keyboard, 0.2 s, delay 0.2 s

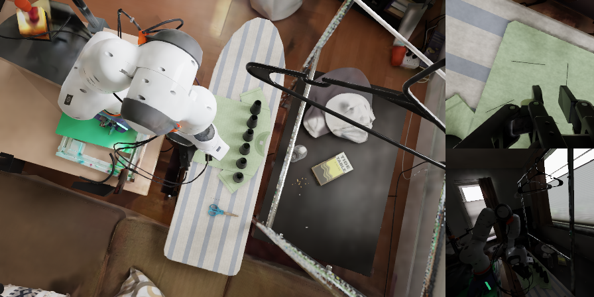R -61 1232 198, -1 100 1, -11 -1 99, 21. Camera 1425, 0 99 16, 100 0 0

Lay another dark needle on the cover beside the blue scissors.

> f13 w3 x1
